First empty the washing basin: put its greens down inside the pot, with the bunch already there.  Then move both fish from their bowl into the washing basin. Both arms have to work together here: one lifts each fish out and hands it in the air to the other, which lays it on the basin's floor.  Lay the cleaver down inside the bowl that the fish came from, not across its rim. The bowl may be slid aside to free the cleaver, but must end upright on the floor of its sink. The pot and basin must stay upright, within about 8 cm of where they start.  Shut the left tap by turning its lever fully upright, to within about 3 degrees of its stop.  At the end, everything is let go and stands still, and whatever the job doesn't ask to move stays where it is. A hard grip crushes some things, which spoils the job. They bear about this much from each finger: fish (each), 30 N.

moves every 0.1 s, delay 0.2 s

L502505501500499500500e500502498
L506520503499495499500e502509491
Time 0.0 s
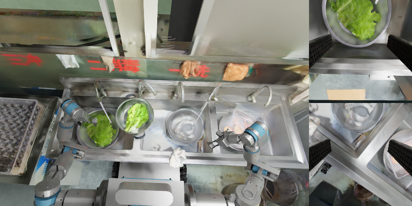C564 R591772324495597523580490559093e632747282 L390781347500600501600500498092e372751302

L510537506499490498500e504517483
L513554507499486498500e506524475
L512567506499483498500e507528468
L510577502500482499500e507530462
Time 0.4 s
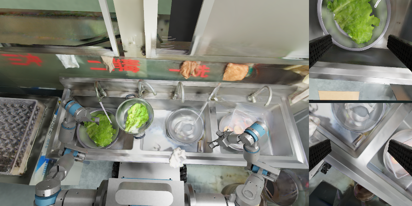C564 R591772324495597523580490559093e632747282 L394793350503600502599497512092e373757296

L506582497500482501500e507529457
L502584491500483502500e508526456
L499580486501486503500e508523455
L497573481501489504500e507519458
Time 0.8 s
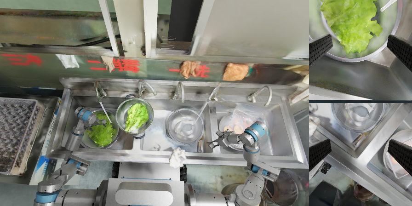C564 R591772324495597523580490559093e632747282 L397826352503600505592496538092e376767281

L496562480501491503500e506514463
L497545482501494502500e505509472
L498528486500497502500e503505483
L499512492e501502494
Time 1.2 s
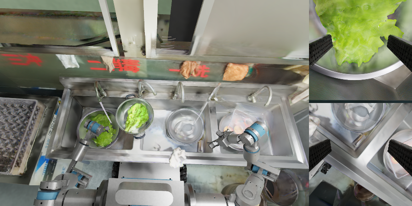C564 R591772324495597523580490559093e632747282 L395851346498600508586498551092e377774267

L500504496
L499502497
L500502498
L500503497
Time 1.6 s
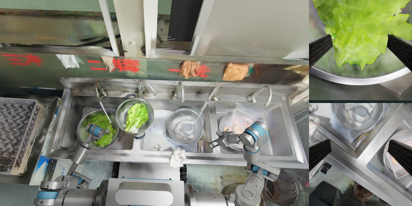C564 R591772324495597523580490559093e632747282 L395854344497600507586499551092e378775264

L500503497
L500501498
hold
L499507500
L499513500
L499514499
L500514499
L499514499
L499509500
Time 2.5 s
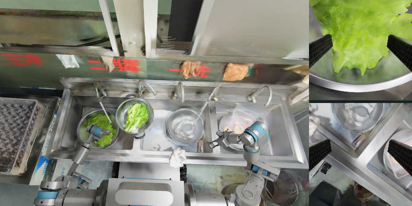C564 R591772324495597523580490559093e632747282 L395859344497600507586499552092e378775263

L499509500
L499512502
L499514502
L499514502
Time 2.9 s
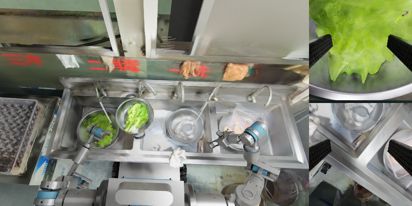C564 R591772324495597523580490559093e632747282 L395864344497600507586499552092e378775263

L499512502
L498510502
L497509503
L498508504
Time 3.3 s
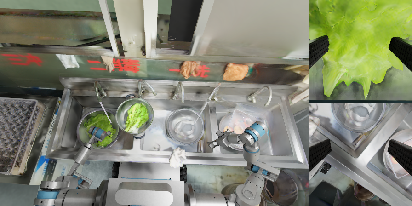C564 R591772324495597523580490559093e632747282 L394870344497600506586500552092e378775263

L498506503
L497504503
L497503505
L497503505
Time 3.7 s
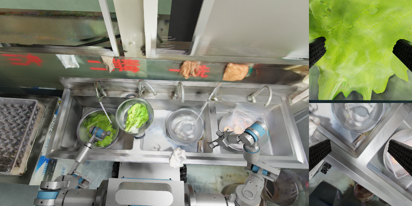C564 R591772324495597523580490559093e632747282 L393873345497600506586499552092e378775265

L497502505
L498501503
L498500503
L498500503
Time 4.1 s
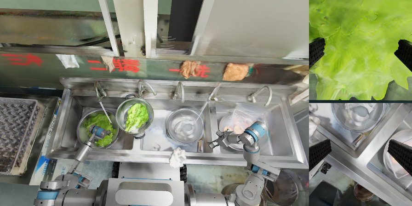C564 R591772324495597523580490559093e632747282 L393874347497600506586499551092e378774266

L497500503
L497500504
L498500503
L498500503
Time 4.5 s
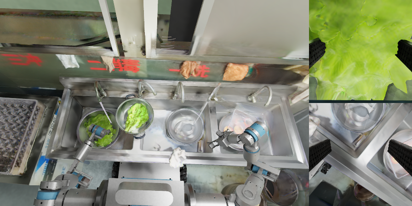C564 R591772324495597523580490559093e632747282 L392874348497600506586499551092e378774267

L498500503
L498500502
L498500502
L498500502
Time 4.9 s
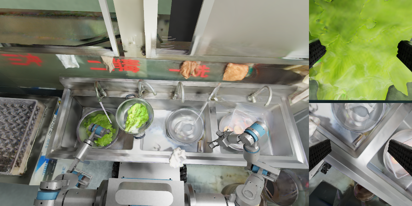C564 R591772324495597523580490559093e632747282 L392874349497600506586499552092e378773269

L498499503
L498500502
L498500502
L499500502
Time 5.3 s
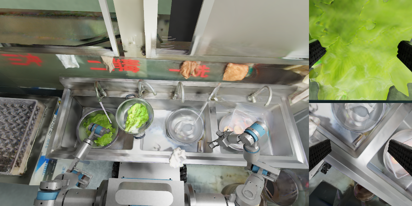C564 R591772324495597523580490559093e632747282 L391874350497600506586499552092e378773269

L499500503
L498500503
L498499502
hold
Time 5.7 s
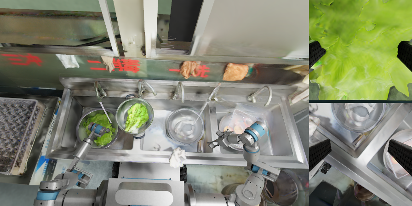C564 R591772324495597523580490559093e632747282 L391874351497600506586499552092e378773270

L499500501500500500460
L499500500500500500460
L500500500500500500460
L500500500500500500460
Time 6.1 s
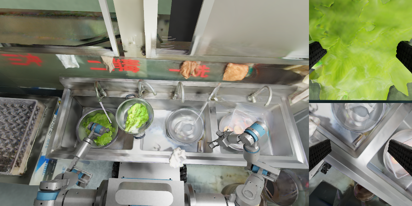C564 R591772324495597523580490559093e632747282 L390874351497600506586499552090e378773271

L500500500500500500460
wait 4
L500495500
L499490500
L500487500
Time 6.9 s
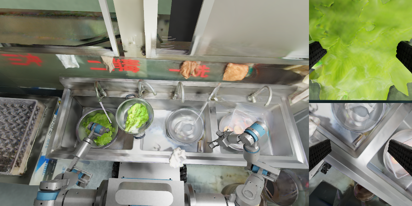C564 R591772324495597523580490559093e632747282 L390873351497600506586499552090e378773270

L500486500501500501490
L500486500
L500487500501500501490
L500491500
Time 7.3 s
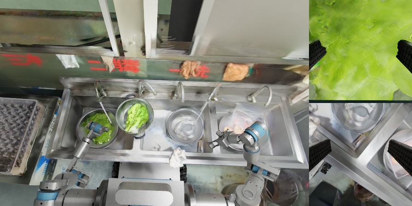C564 R591772324495597523580490559093e632747282 L390866353496600508586499552089e377773270

L500490499503500502490
L500487500505500503490
L501487499505500503490
L500490500504500502490
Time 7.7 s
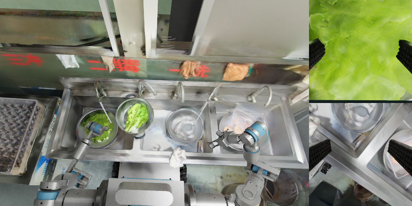C564 R591772324495597523580490559093e632747282 L389861353494599512586499552088e377774267

L500490499503500502490
L500488499503500502490
L501486500503500502490
L500486500502500502490
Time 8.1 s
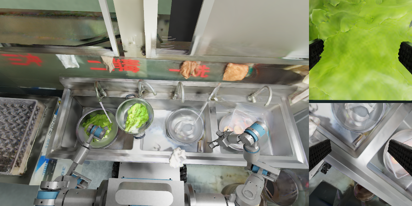C564 R591772324495597523580490559093e632747282 L389856353491598518586499552088e377775263

L500486500503500502490
L500490500
L501497499
hold
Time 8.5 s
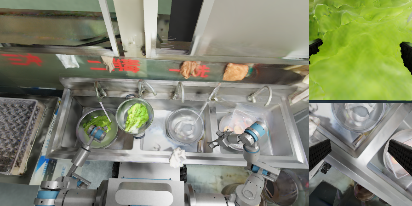C564 R591772324495597523580490559093e632747282 L389851353488597521586499552086e377775261

hold
hold
L503503495
L506507491499500499490
L506508489
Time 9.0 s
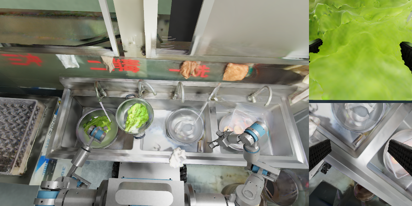C564 R591772324495597523580490559093e632747282 L389851352488597522586499552086e377775260

L505506492
L505509493498500499490
L505512494497500498490
L504512494497500498490
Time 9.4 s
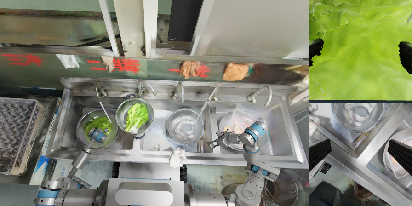C564 R591772324495597523580490559093e632747282 L391855349489597520585499552085e377776258

L504512494497500498490
L503507497
L500507500498500499490
L498510503498500499490
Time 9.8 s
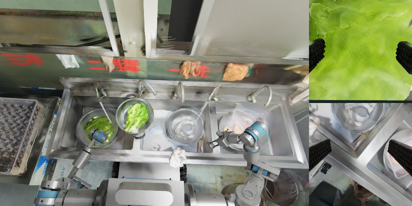C564 R591772324495597523580490559093e632747282 L393860345491598515586500552084e378776258

L498510504498500499490
L499509503498500498490
L499508503498500498490
L499506503
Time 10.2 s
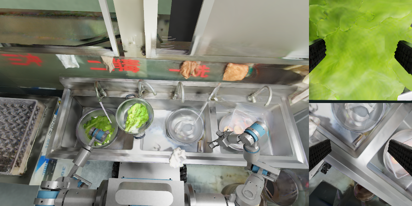C564 R591772324495597523580490559093e632747282 L393864346493599512585500552084e378775261

L499505503499500499490
L498505503
L498505504498500499490
L499505503
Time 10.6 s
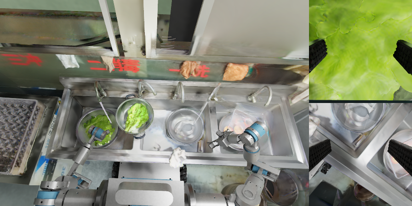C564 R591772324495597523580490559093e632747282 L392867347495599510585499552083e378775263

L499503504
L499504502499500499490
L499503502
L499503503
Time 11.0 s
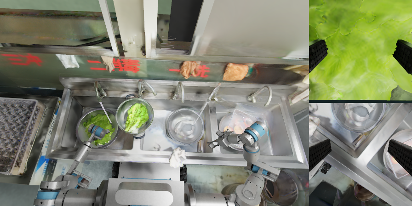C564 R591772324495597523580490559093e632747282 L392869348496600508585499552083e378774266

L499503502499500500490
L499502502
L499502502499500499490
hold
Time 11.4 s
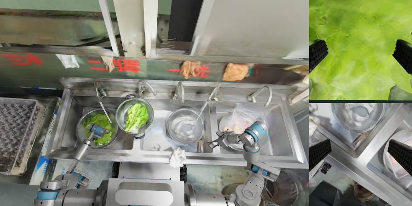C564 R591772324495597523580490559093e632747282 L391870349496600507585500552083e378774268

hold
L500501501
L499502501
L499503501
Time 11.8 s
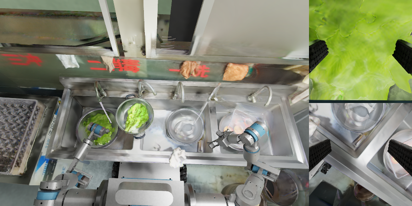C564 R591772324495597523580490559093e632747282 L391870349497600506585500552083e377773269

L500503501
L500502501
L500502501
L500502501
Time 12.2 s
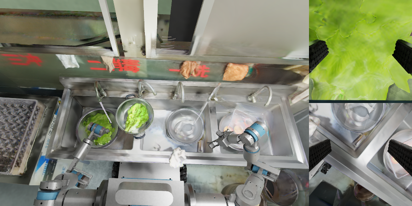C564 R591772324495597523580490559093e632747282 L391871350497600506585499552083e377773269

L499502501
L499502501
L500501501500500500514
L500501500500500500512
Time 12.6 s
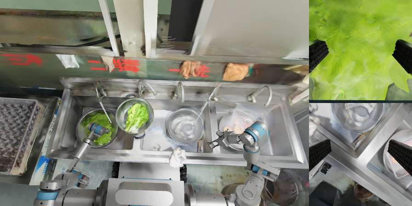C564 R591772324495597523580490559093e632747282 L391872350497600506585499552083e377773269

L500501500500500500511
L500500501500500500505
hold
hold
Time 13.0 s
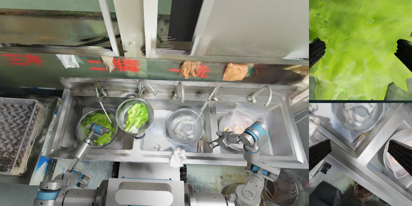C564 R591772324495597523580490559093e632747282 L390872350497600506585499552092e377773269

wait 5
L499501501
L499502501
L499502502
L498502502
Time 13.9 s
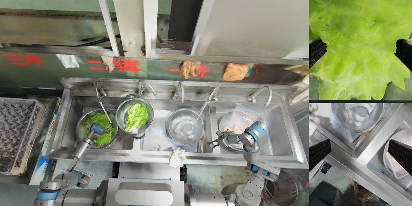C564 R591772324495597523580490559093e632747282 L390873350497600506585499552092e377773270

L498501502
L499501502
L499501502
L498501502
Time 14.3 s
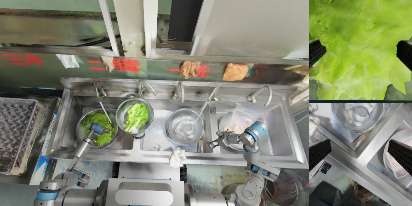C564 R591772324495597523580490559093e632747282 L390873351497600506585499552092e377773271

L499501501
L499501501
L499502502
L499502502
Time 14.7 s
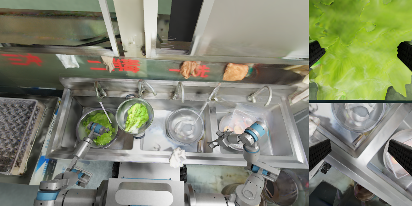C564 R591772324495597523580490559093e632747282 L390874352497600506585499552093e377772271

L499501501
L500502501
L500502500
L500502500
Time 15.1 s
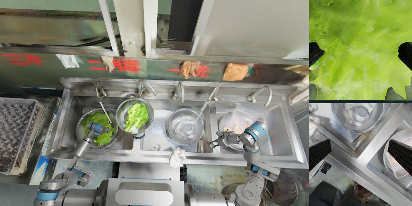C564 R591772324495597523580490559093e632747282 L390875352497600506585499553095e378772272

hold
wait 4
L500498501498501499500
L500495501496501498500
L499496502
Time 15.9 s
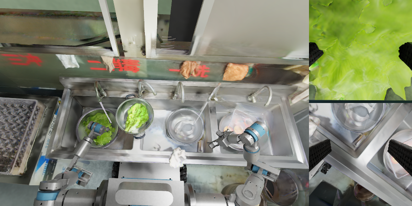C564 R591772324495597523580490559093e632747282 L390875352498600505586499552096e378772273

L498498504
L498500503
L498500503
L498500503
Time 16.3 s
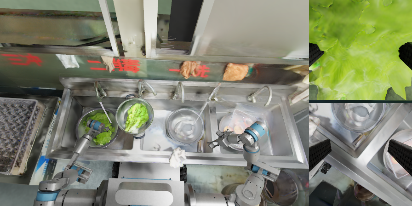C564 R591772324495597523580490559093e632747282 L389874353499600502586500552095e377771276

L498500503
L498500503
L498500503
L499500503
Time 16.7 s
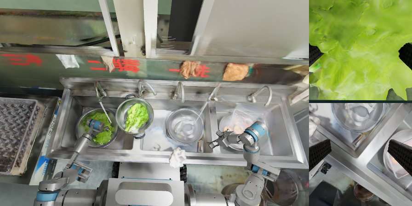C564 R591772324495597523580490559093e632747282 L388874354499600502586500552095e377770277

L499500502
L498499502
L499500502
L499500502
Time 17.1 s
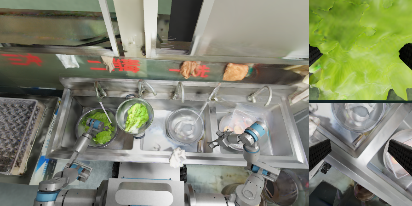C564 R591772324495597523580490559093e632747282 L388874355499600502586500552095e377770278

L499500502
L498501502
L499501502
L499500502
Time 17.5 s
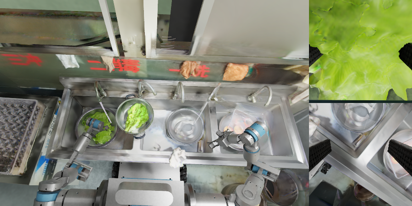C564 R591772324495597523580490559093e632747282 L387874355499600502586500552095e377769278

L499500501500500500460
L500500501500500500460
L500500501501500500460
L500500500501500500460
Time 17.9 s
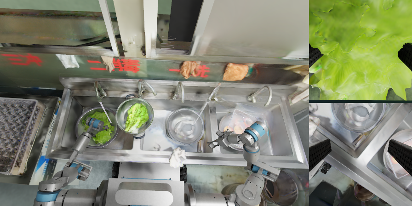C564 R591772324495597523580490559093e632747282 L387874356499600502586500552094e377769279

L500500500500500500460
hold
hold
hold
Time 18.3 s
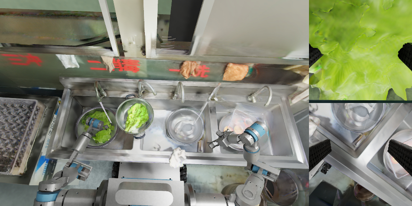C564 R591772324495597523580490559093e632747282 L387874357499600503586500552094e377769279

hold
L500494500
L500488500
L499491500
L499491500
L500487500501500500490
L500486500502500501490
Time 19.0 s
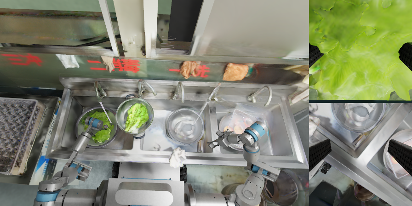C564 R591772324495597523580490559093e632747282 L387870356499600502586500551093e376769278

L499486500
L500490499
L500490500503500502490
L500488501505500503490
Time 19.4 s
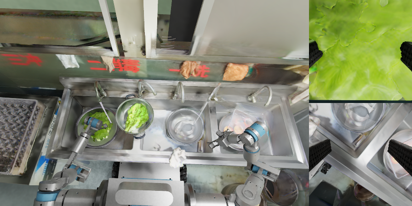C564 R591772324495597523580490559093e632747282 L387864357498600504586499551093e376770275

L500487499505500503490
L499490499504500503490
L499490500503500502490
L499488500502500502490
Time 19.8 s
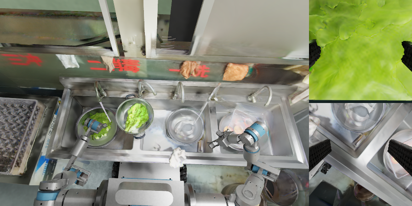C564 R591772324495597523580490559093e632747282 L387859357494599512586499552092e375772272

L499486500503500502490
L500486500503500502490
L500487499503500502490
L500490500
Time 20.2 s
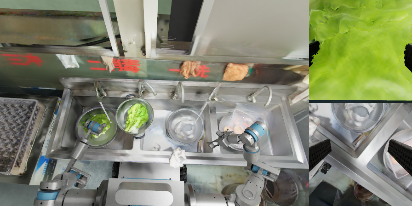C564 R591772324495597523580490559093e632747282 L386854357491598516586499552091e375773269

L500496500
hold
hold
hold
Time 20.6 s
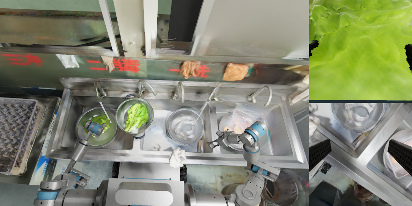C564 R591772324495597523580490559093e632747282 L386851357490598518586499551090e375773268

L501497500499500500490e499499503
L503488500496500498490e497495513
L506477498492500496490e494490525
L508462500490500494490e491483537
L510449497488502493490e490477543
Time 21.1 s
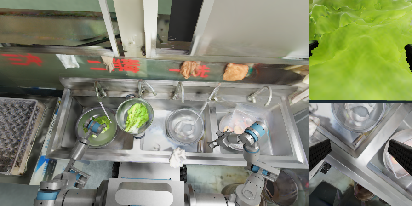C564 R591772324495597523580490559093e632747282 L388847355493599510586501552089e374770274

L509437493487505493460e489471547
L507429489486507494460e488466547
L500500500500500500460
L500500500500500500474
